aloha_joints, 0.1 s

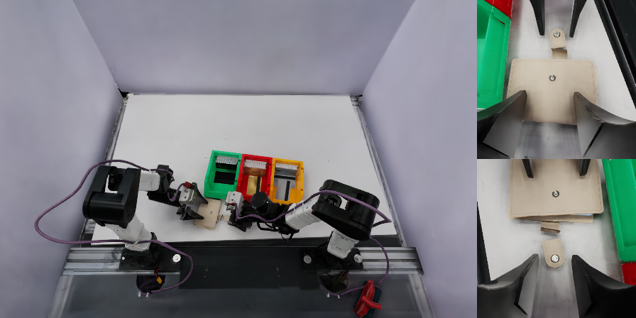R joints 61 98 24 42 -13 -8, 146 36 19, 20 84 -51, 97 -23 0, 37. L joints -6 95 31 -34 70 98, 171 140 33, -15 -93 -35, -99 16 0, 54. Camera -169 17 957, 52 -1 -86, 0 -100 1
[-0.103, 1.666, 0.542, -0.587, 1.219, 1.717, 0.59, 1.063, 1.708, 0.423, 0.728, -0.229, -0.140, 0.41]

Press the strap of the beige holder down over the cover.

[-0.108, 1.677, 0.528, -0.566, 1.176, 1.717, 0.60, 1.065, 1.712, 0.425, 0.718, -0.226, -0.137, 0.42]
